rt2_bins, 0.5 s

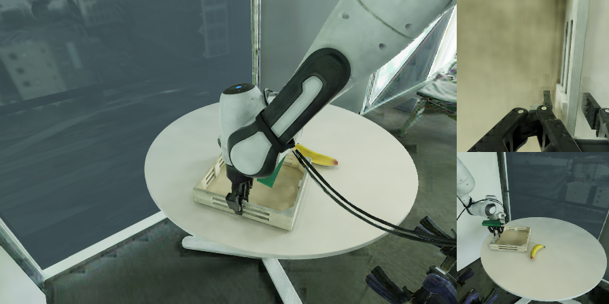R 614 231 35, -1 0 -100, -50 87 0, 39. Camera 206 536 570, 69 -46 -56, -58 -81 -5

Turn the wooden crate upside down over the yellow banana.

0 128 128 128 129 127 126 255
